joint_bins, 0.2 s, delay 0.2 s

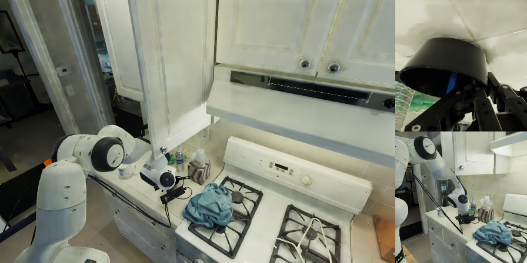R joints 23 29 -14 -124 107 151 -147, 598 121 35, 45 46 -77, -82 54 -16, 9. Camera -42 -447 956, 75 39 -54, 46 -89 0

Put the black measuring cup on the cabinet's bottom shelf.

128 128 128 128 128 127 127 1
